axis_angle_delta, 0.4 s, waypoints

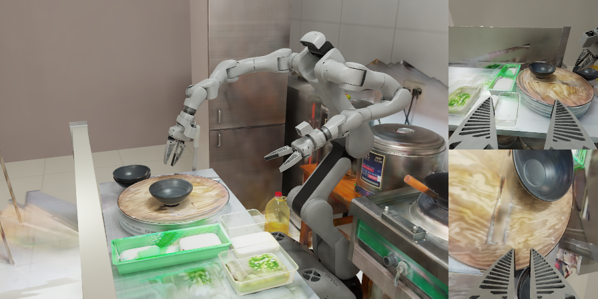R 698 -60 181, 43 6 -90, 89 15 43, 29. L 335 262 242, 92 0 -39, 0 -100 -1, 119. Camera 1097 1663 880, -34 -88 -34, -93 36 0

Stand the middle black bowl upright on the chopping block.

right position: 4.2 -15.3 -4.6; rotation: 0.04 -0.10 -0.99 12.8; gripper: 3.0
